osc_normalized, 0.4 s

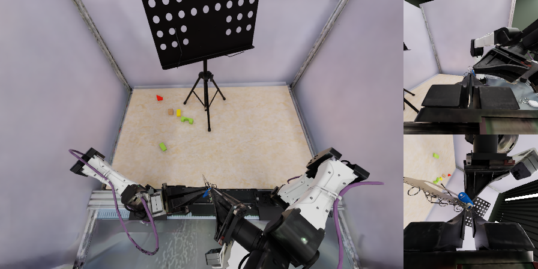R -37 -1 372, 57 78 -27, -19 44 88, 14. L -21 31 365, 21 -86 47, -96 -26 -5, 2. Camera -111 19 860, 48 3 -87, 0 -100 -4

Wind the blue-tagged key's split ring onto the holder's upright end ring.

[0.008, -0.005, 0.002, -0.007, -0.005, -0.004, 0.69, 0.010, 0.012, 0.015, 0.000, 0.000, 0.000, 1.00]
